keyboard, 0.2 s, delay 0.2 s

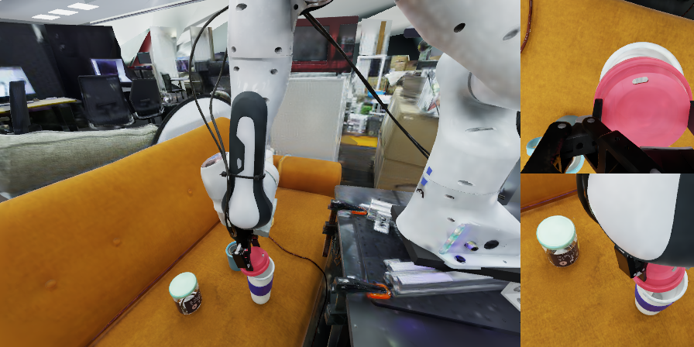R -43 532 435, 23 97 -2, -23 3 -97, 77. Camera 732, -2 48 88, 100 4 0

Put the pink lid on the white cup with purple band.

> d6 s2 x12
